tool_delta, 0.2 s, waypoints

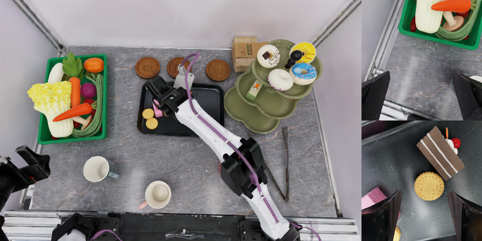R -8 730 298, 18 83 53, 94 1 -34, 71. L -417 543 54, -26 62 74, 94 0 33, 92. Camera 766, 0 95 31, 100 0 0

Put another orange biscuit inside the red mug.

R499502512499501501501 L500500500
